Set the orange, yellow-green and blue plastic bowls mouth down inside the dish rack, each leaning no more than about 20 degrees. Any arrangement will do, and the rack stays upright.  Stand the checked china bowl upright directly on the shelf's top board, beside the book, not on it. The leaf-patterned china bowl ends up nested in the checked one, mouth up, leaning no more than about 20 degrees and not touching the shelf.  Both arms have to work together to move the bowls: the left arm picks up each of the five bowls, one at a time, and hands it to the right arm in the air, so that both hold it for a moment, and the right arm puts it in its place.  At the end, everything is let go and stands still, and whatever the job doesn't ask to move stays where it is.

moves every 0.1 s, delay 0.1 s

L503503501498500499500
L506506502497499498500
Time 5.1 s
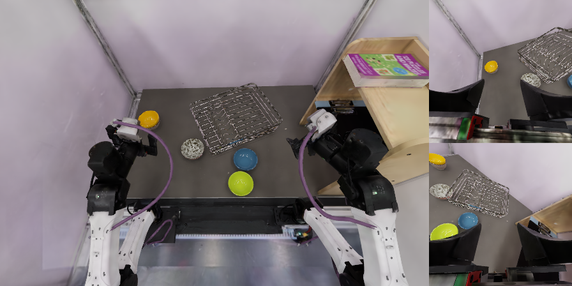C561 R564630336459525588580464548089 L430636341511517598597520486089

L516514505492498495500
L522522508488495492500
L526529510484492490500
L524530510483488490500
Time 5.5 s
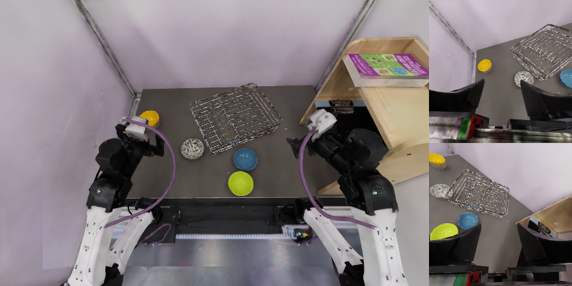C561 R564630336459525588580464548089 L440642342517526595597514479089

L518524508486485490500
L519519506488484490500
L521514505490484489500
L526512505490485489500
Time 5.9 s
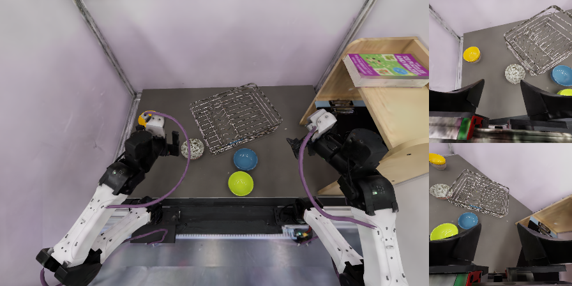C561 R564630336459525588580464548089 L450653344513543589598505483089

L528513505490485489500
L530514504491484490500
L531514503491485490500
L520506502495487491500
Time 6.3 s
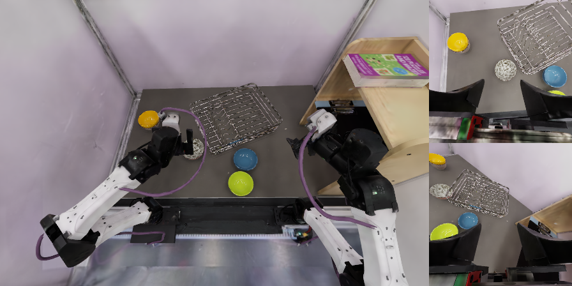C561 R564630336459525588580464548089 L462662345508556583600498491089

L520504502496487491500
L523504502496487491500
L533510501493487491500
L524508501495489493500
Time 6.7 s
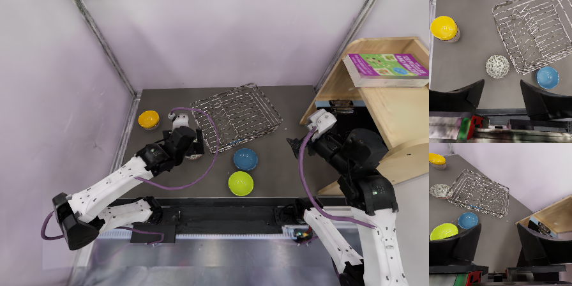C561 R564630336459525588580464548089 L471667345506562578600492499089

L523509500495489494460
L525508500495488493460
L534511500494488493460
L525509500495490495480
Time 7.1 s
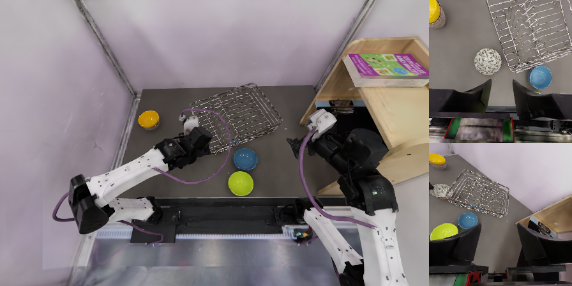C561 R564630336459525588580464548089 L481672344503568573599487508046

L523510499495489495486
L525509499495489494495
L534512498494489493500
L526511497495491495500
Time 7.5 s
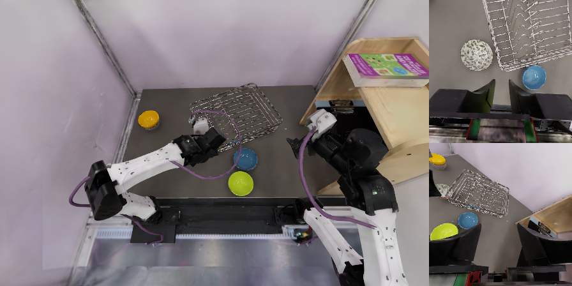C561 R564630336459525588580464548089 L490678344501573568597484516032

L526512495494491495500
L529512494493491494500
L535514494492491494500
L528513493493492495500
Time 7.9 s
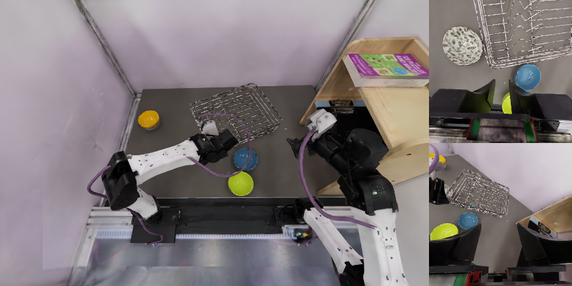C561 R564630336459525588580464548089 L499684343500577563595481524032

L522511493494492496500
L518507494495493496500
L518505495495494497500
L516506495495495498500
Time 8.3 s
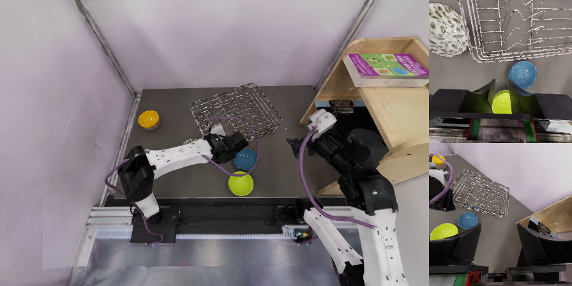C561 R564630336459525588580464548089 L506688342499581559593479530032

L512505494496496498500
L509503495497496499500
L508501495497497499500
L509501496497497499500
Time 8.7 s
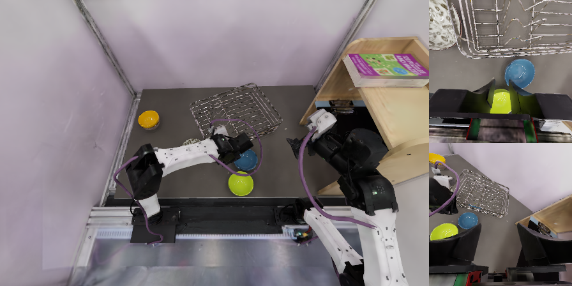C561 R564630336459525588580464548089 L510690341499583556591478534032

L508502496497497499500
L507502496497497500500
L505501496
L503499497
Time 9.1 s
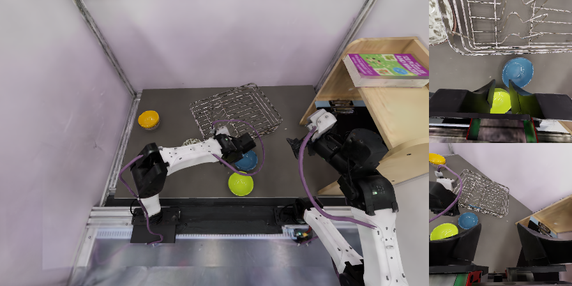C561 R564630336459525588580464548089 L512692341499584554590478536032

L500497497
L500496498
L500496498
L500497498
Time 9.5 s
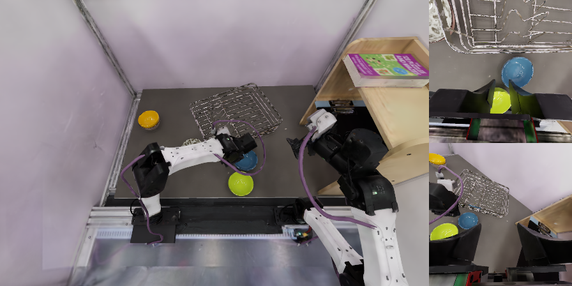C561 R564630336459525588580464548089 L513691340499584554590478537032

L498500498
L498501499
hold
hold
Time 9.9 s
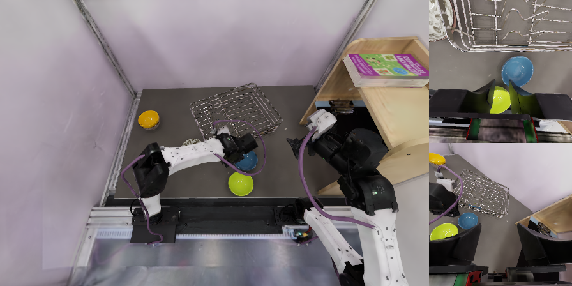C561 R564630336459525588580464548089 L512691340498585553590479538032

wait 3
L501503501
L502506501
L504515501
L506524501
L505522501
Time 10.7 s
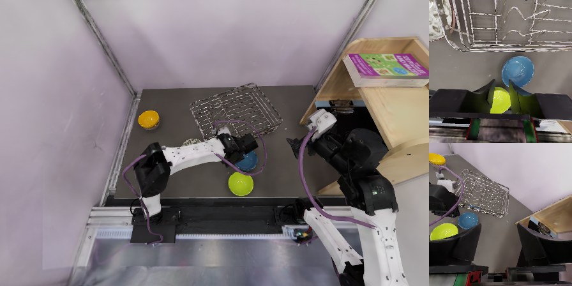C561 R564630336459525588580464548089 L513693340498585553590479538032

L503525500
L502523500
L502523500
L501522499
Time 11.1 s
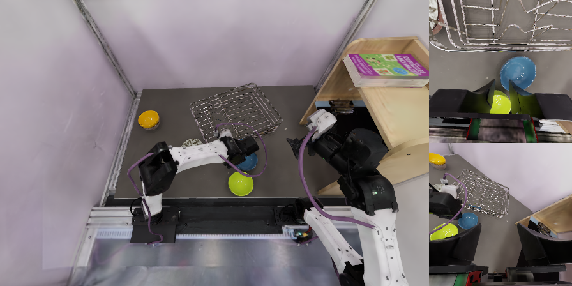C561 R564630336459525588580464548089 L515699340498585553590479538032

L500519499
L500516500
L500516500
L499516499
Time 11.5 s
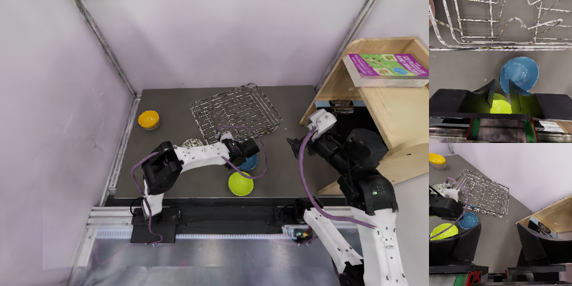C561 R564630336459525588580464548089 L516702341498585553590478537032

L497516499
L497515498
L497512499
L496511498
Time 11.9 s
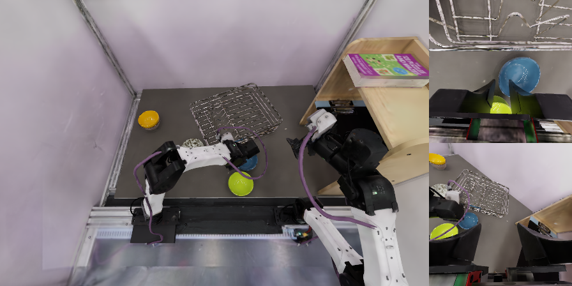C561 R564630336459525588580464548089 L517704341499584553590478537032

L495509498
L495509498
L495508498
L495508498
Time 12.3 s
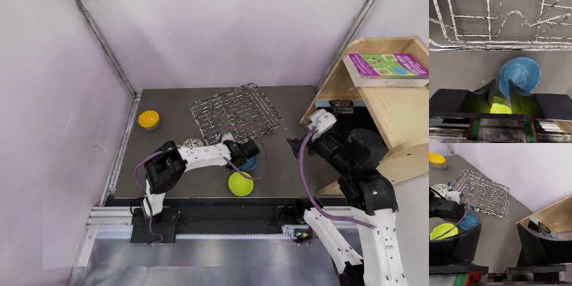C561 R564630336459525588580464548089 L517705341499584554590478537032

L495507498
L497504499
hold
hold
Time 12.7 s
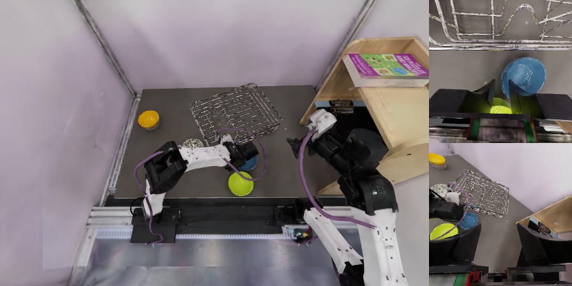C561 R564630336459525588580464548089 L516707340498585553590479538032

hold
hold
hold
L499499500501500500468
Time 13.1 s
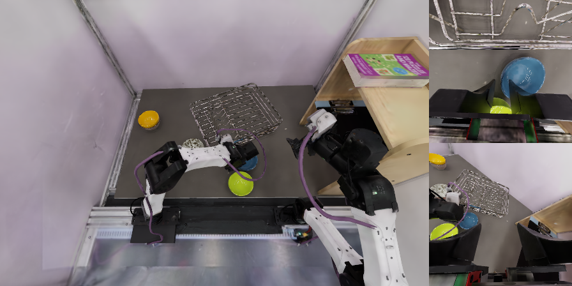C561 R564630336459525588580464548089 L516707340498585553590478537032

L499499500501500500468
L500499501501500500481
L500499501500500500495
L500499500500500500495
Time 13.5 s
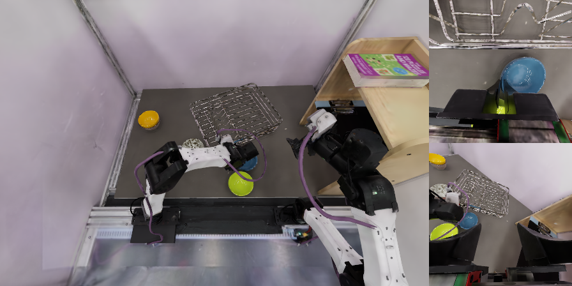C561 R564630336459525588580464548089 L516707340498584554590478537006

L500499500500500500495
L501495501
L503491500
R499500501 L509480500
R498500502499499500500 L514469501501500500495
R494500506497496501500 L520457502504502498495
R489499510494494502500 L521452502507503498495
R488496509495493502500 L513462501506502499495
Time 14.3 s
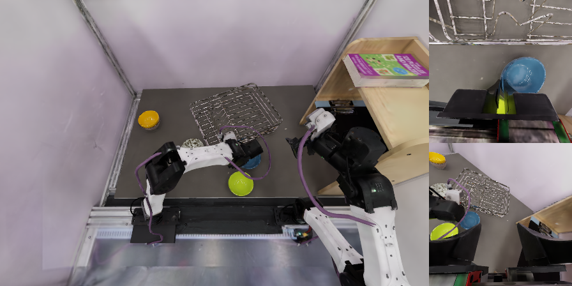C561 R563632338458529586579466551089 L521698340500583556591477535006

R483491512494490504500 L510456503511504499495
R477488514493487506500 L508450506515506497495
R480487511495488506500 L506453506514506496495
R478489514492487506500 L503443510519508494495
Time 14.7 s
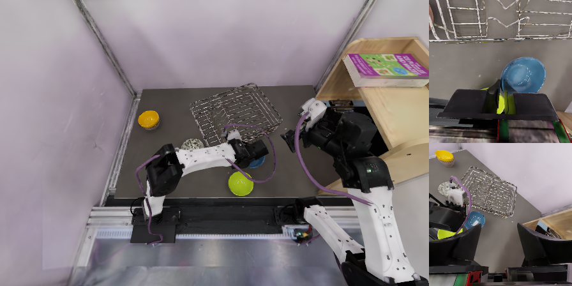C561 R558632344450536579575474560089 L522692339501579562593476529006

R476490513491485507500 L499439515522509492495
R472486515490483508500 L492441521526510493495
R470486517490482509500 L489440526529510493495
R471490515489482509500 L488442532530510493495
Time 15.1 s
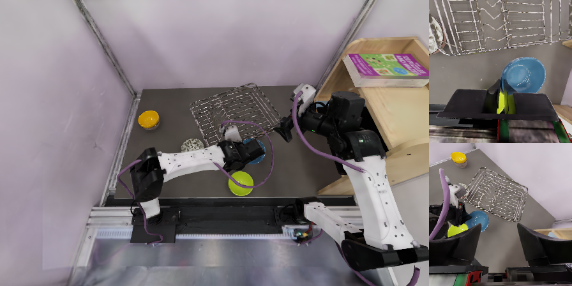C561 R552633352439543566568486572089 L518680342510566575594469515006

R471491513489482509500 L487443537530509493495
R477490506492485508500 L492450534525507493495
R477490505493486507500 L491450537525506493495
R476490504493485507500 L490449536525506492495
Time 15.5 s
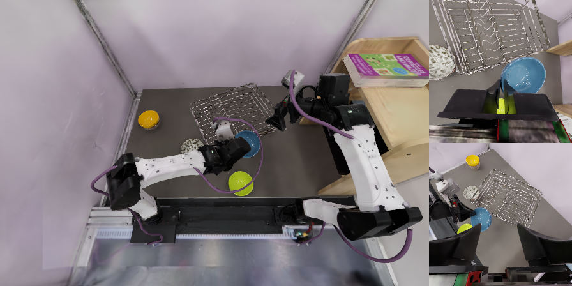C561 R546634359429547553560500580089 L513672349517549586594466500006

R478489504494486507500 L490454532523506493495
R476492506493485507485 L487448533524506492495
R474494504492484508485 L489444533525507491495
R475491502494485508489 L491448529523508491495
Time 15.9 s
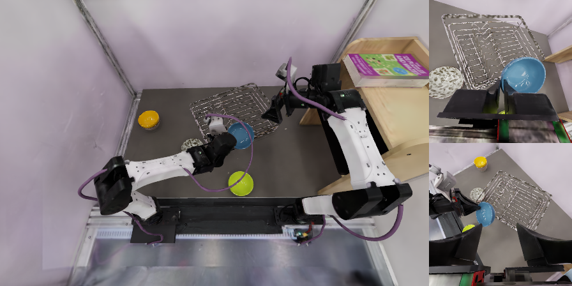C561 R541634365423547542553510585075 L505667357520534592594468491006

R475492502493485508500 L490445529525509491495
R474492501492484508500 L490442529527510491495
R476490501494485508500 L492445524525510492495
R475492501493485509500 L491441524526510492495
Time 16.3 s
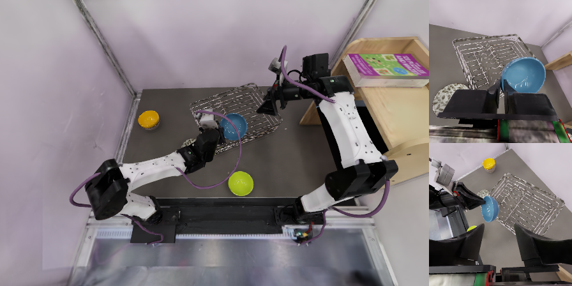C561 R535634370417546531543518588074 L498661366523518596594469484006

R477495497492486509500 L492439520527511492495
R477492497493487509500 L492441518526511492495
R481491494495489507500 L496448512522509492495
R483490492496490507500 L499449508521509492495
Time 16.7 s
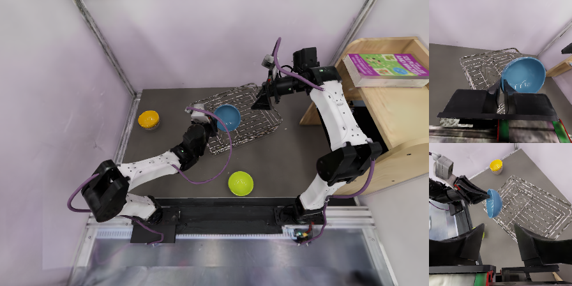C561 R531636374413545521535527590074 L492655373526504597593471476006

R485489491497491507500 L501452506520509493495
R486489492497491507500 L498456506518508494495
R486491493497491507500 L497458506517507494495
R487491493497492506500 L499461504516507495495
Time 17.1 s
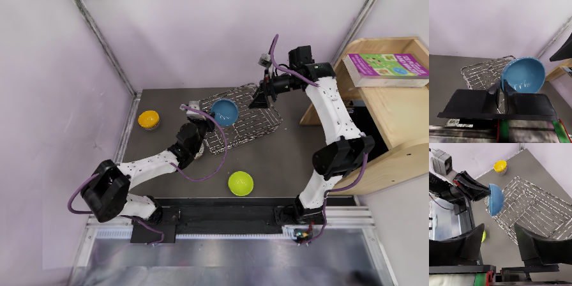C561 R528636375411543516531531590074 L490649375529494596591472471006

R488490491498492506500 L501465502514507495495
R489489490498493506500 L501467501514507496495
R489489491498493506500 L500468502514507496495
R489490492498493506500 L500469502514507497495
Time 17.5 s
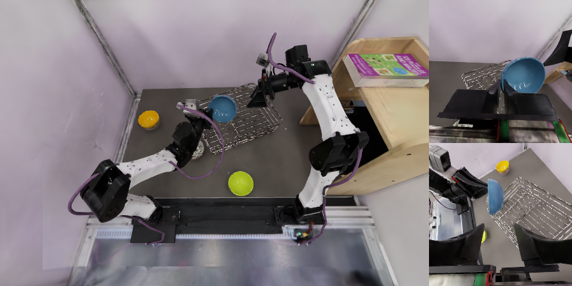C561 R527637376410542513528533590074 L489646376530488595591473468006

R490490491498493505500 L501472501512506497495
R491490490499494505500 L504474499510506497495
R492489488499495505500 L506478498509506497495
R493488488500495505500 L505479498508505497495
